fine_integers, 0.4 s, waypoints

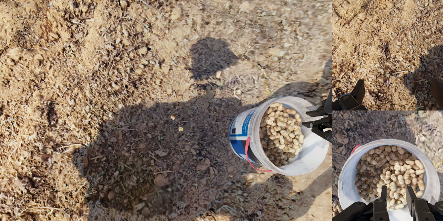R 500 -455 373, 0 0 -100, 88 -48 -1, 27. L 372 338 461, 46 -1 -89, 1 -100 2, 88. Camera 456 7 868, 13 -14 -98, -2 -99 14
50014,-45520,37272,-26998,-15936,24,2745,37240,33837,46146,30396,288,7404,8755

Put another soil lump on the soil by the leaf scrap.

46186,-49988,41084,-27204,-15746,-7,2677,37240,33836,46147,30396,289,7404,8760
